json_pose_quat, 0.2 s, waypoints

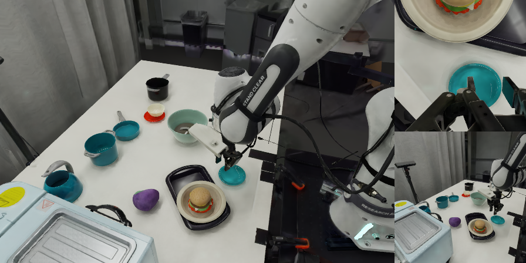R 411 -78 91, 0 2 -100, 82 -58 -1, 40. Camera 327 517 751, 21 -73 -65, -96 -28 0
{"arm": {"position": [0.411, -0.078, 0.091], "rotation": [0.009, -0.888, -0.460, -0.002], "gripper": 0.040}}

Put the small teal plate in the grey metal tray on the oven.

{"arm": {"position": [0.411, -0.111, 0.058], "rotation": [0.001, -0.863, -0.505, -0.001]}}
